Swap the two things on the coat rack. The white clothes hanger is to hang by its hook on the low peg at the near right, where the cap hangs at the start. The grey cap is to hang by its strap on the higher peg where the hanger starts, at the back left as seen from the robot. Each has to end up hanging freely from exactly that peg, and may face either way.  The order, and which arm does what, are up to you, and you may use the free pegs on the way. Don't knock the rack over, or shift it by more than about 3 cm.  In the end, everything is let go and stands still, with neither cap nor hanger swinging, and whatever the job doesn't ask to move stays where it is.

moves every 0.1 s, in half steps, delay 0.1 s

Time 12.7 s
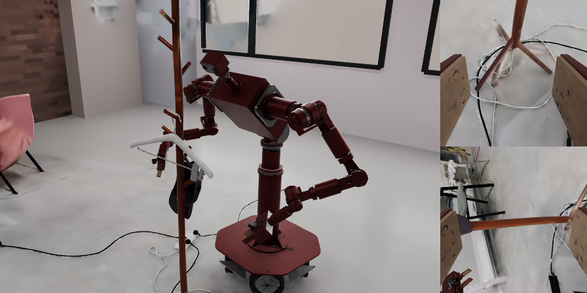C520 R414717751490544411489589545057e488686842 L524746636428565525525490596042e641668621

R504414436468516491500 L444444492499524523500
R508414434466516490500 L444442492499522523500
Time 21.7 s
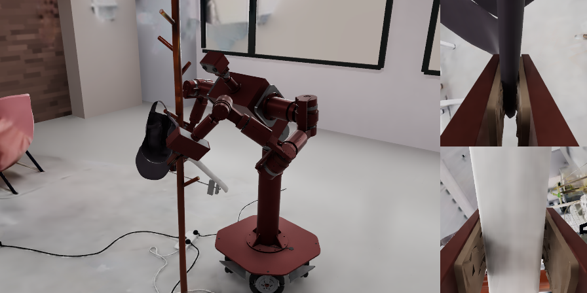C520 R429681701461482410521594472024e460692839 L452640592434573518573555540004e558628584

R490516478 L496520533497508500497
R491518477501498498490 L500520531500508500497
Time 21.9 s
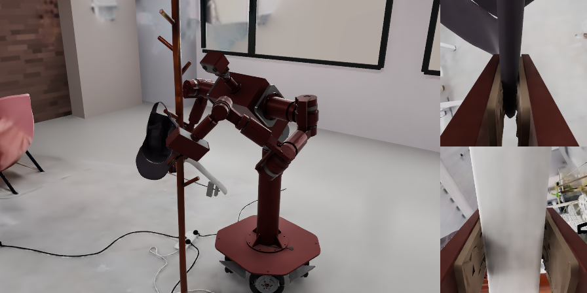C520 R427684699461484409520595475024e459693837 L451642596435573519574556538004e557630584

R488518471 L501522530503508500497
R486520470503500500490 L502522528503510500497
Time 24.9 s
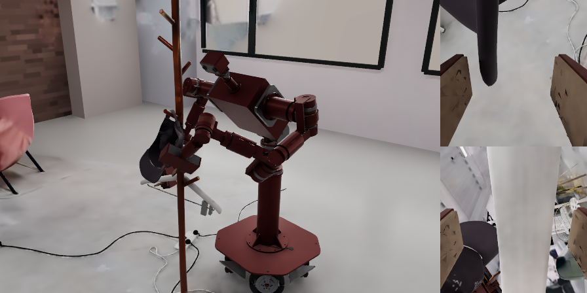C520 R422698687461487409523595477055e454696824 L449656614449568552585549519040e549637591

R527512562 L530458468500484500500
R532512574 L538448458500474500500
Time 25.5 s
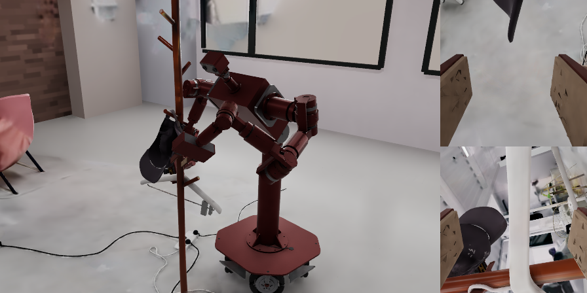C520 R431702707461488409523595477055e459691841 L459642603437567539578550539040e560635584

hold
hold
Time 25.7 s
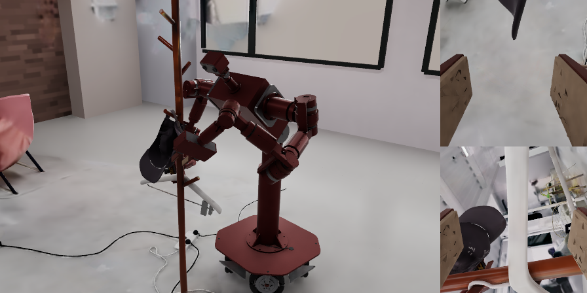C520 R431701707461487409523595477055e459690842 L459642603437567539578550539040e561635584

hold
hold
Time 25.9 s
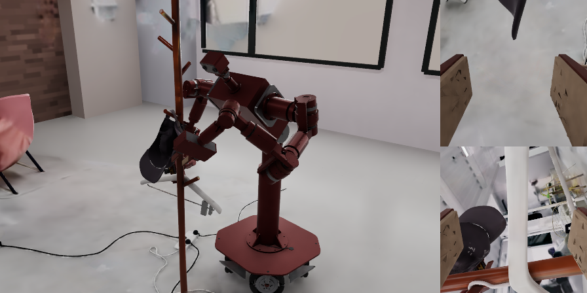C520 R431701707461487409523595477055e459691842 L459642603437567539578550539040e561635584

hold
hold
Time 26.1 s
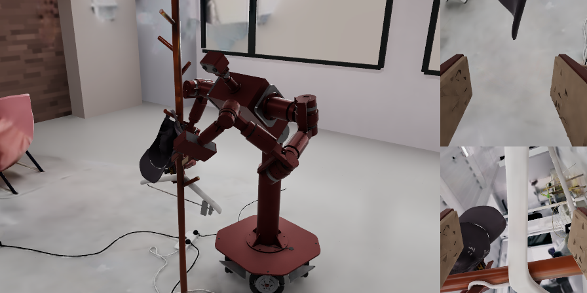C520 R431701707461487409523595477055e459691842 L459642603437567539578550539040e561635584

hold
hold
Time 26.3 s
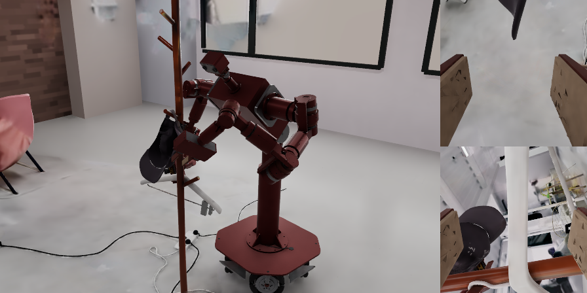C520 R431701707461487409523595477055e459691842 L459642603437567539578550539040e561635584

hold
hold
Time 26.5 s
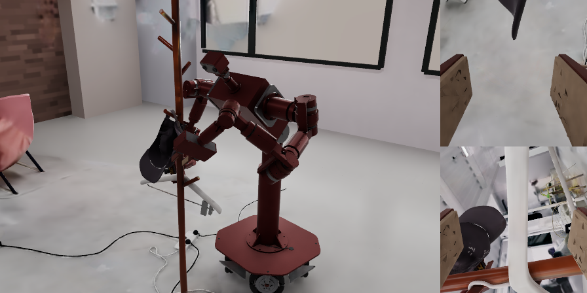C520 R431701707461487409523595477055e459691842 L459642603437567539578550539040e561635584

hold
hold
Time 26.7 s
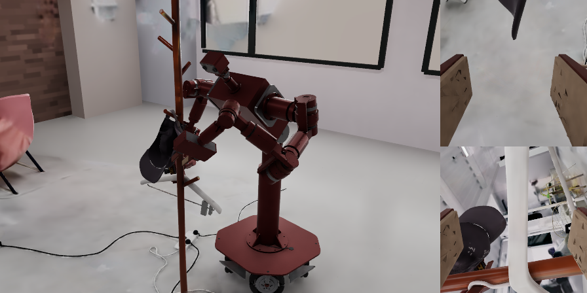C520 R431701707461487409523595477055e459691842 L459642603437567539578550539040e561635584

hold
hold
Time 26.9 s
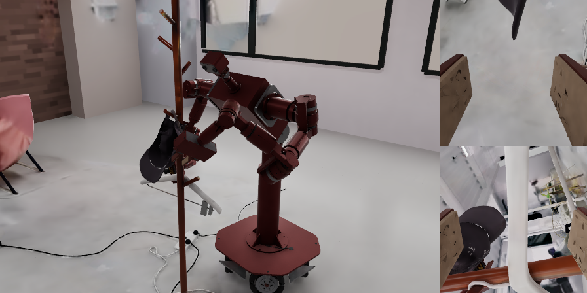C520 R431701707461487409523595477055e459691842 L459642603437567539578550539040e561635584

done
